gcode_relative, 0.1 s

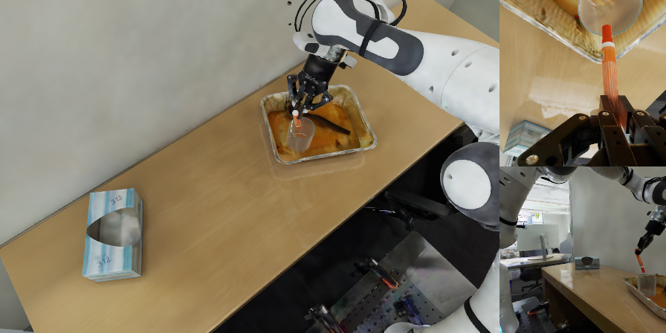R 624 -153 215, -10 49 -87, -98 -20 0, 15. Camera 280 311 974, 35 -30 -89, -64 -77 1

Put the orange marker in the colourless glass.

G91 G1 X-0.6 Y-2.7 Z0.3 A0.0 B0.0 C0.0 S0.0
